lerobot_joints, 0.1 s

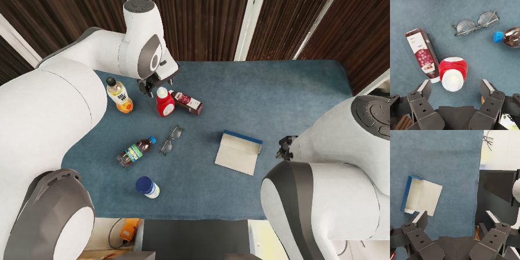R joints 0 -41 1 -154 0 113 44, 329 -250 304, -1 -1 -100, -100 -2 1, 85. L joints -9 29 -4 -94 2 122 81, 661 103 190, -1 0 -100, -64 77 1, 75. Camera 213 -26 863, 39 0 -92, 1 -100 0
{"right_j1.pos": 0.0, "right_j2.pos": -40.6, "right_j3.pos": 0.8, "right_j4.pos": -153.9, "right_j5.pos": -0.1, "right_j6.pos": 113.0, "right_j7.pos": 43.9, "right_grip.pos": 100, "left_j1.pos": -9.0, "left_j2.pos": 28.6, "left_j3.pos": -4.0, "left_j4.pos": -93.8, "left_j5.pos": 2.0, "left_j6.pos": 121.6, "left_j7.pos": 81.2, "left_grip.pos": 88}

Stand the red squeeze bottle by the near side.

{"right_j1.pos": 0.0, "right_j2.pos": -40.6, "right_j3.pos": 0.8, "right_j4.pos": -153.9, "right_j5.pos": -0.1, "right_j6.pos": 113.0, "right_j7.pos": 43.9, "right_grip.pos": 100, "left_j1.pos": -9.0, "left_j2.pos": 32.2, "left_j3.pos": -3.8, "left_j4.pos": -93.7, "left_j5.pos": 2.3, "left_j6.pos": 125.6, "left_j7.pos": 81.0, "left_grip.pos": 88}
